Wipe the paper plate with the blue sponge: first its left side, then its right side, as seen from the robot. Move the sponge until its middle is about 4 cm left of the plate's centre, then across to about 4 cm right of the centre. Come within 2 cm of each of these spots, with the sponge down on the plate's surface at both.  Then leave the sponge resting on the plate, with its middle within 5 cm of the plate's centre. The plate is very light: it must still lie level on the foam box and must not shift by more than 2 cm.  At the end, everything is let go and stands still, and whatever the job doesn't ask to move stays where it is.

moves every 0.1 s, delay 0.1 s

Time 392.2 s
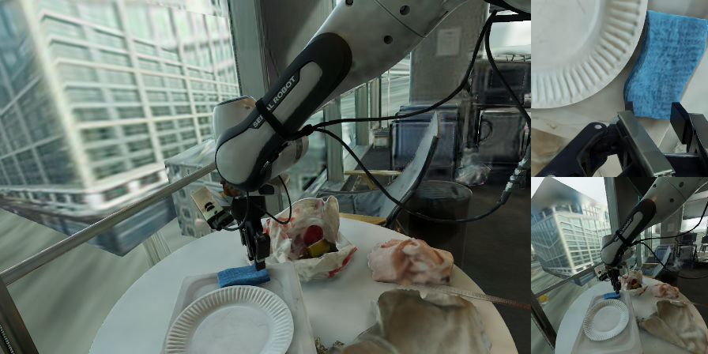C519 R480602395500600502456498590033e565482331

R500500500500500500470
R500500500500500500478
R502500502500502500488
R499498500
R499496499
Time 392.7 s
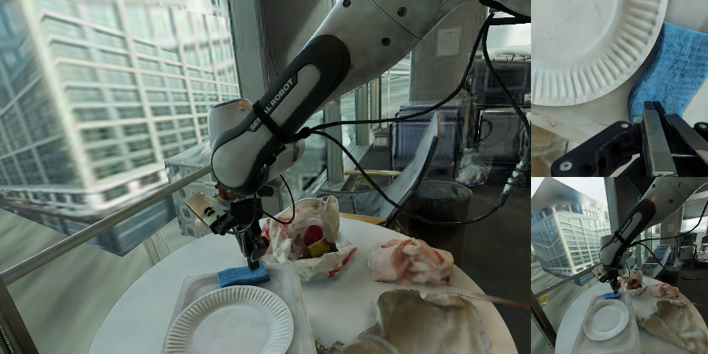C519 R479603393500600502448499585000e565482331

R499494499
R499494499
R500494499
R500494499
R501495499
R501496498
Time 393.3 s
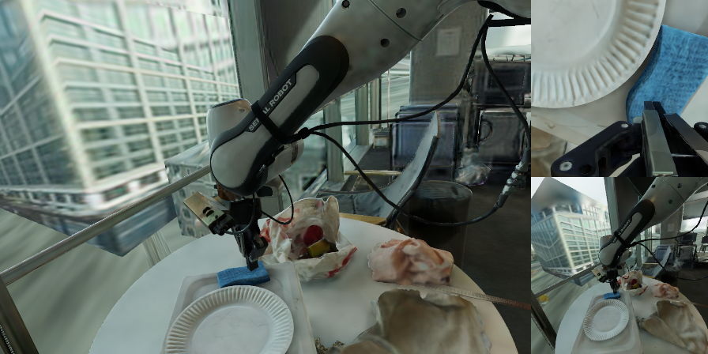C519 R478603394500600502448498585000e565482331

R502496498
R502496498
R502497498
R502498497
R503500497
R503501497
